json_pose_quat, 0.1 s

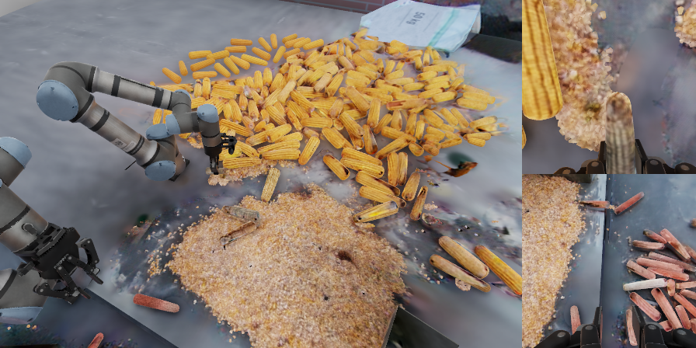R 369 -374 424, 48 -2 -88, -3 -100 1, 33. L 255 314 86, 0 0 -100, 44 -90 0, 29. Camera 833 -496 1114, -28 62 -73, 91 41 0
{"right": {"position": [0.369, -0.374, 0.424], "rotation": [0.009, 0.968, -0.012, 0.249], "gripper": 0.033}, "left": {"position": [0.255, 0.314, 0.086], "rotation": [0.002, 0.974, 0.225, -0.001], "gripper": 0.029}}

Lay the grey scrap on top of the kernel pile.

{"left": {"position": [0.257, 0.314, 0.087], "rotation": [0.002, 0.973, 0.229, 0.000], "gripper": 0.000}}
